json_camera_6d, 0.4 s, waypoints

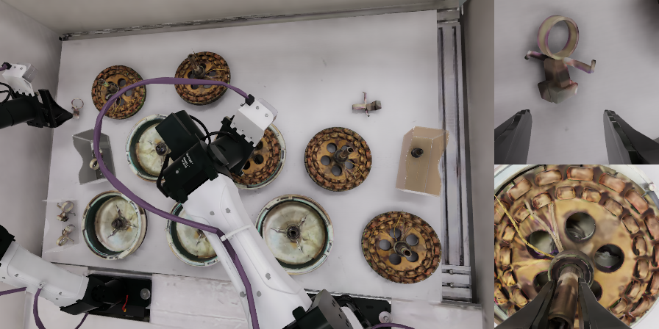R -5 -38 590, 47 -38 80, 77 62 -16, 14. L -534 -150 760, 28 -45 85, 96 20 -21, 45. Camera 698, -19 -9 -98
{"right": {"position": [-0.005, -0.038, 0.590], "rotation": [0.435, -0.687, -0.582, 0.767, 0.621, -0.160], "gripper": 0.014}, "left": {"position": [-0.534, -0.150, 0.760], "rotation": [0.069, -0.871, -0.486, 0.957, 0.195, -0.215], "gripper": 0.045}}

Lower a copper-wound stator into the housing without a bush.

{"right": {"position": [-0.002, -0.035, 0.612], "rotation": [0.439, -0.705, -0.557, 0.757, 0.625, -0.194], "gripper": 0.000}, "left": {"position": [-0.534, -0.150, 0.760], "rotation": [0.069, -0.871, -0.486, 0.957, 0.195, -0.214], "gripper": 0.046}}
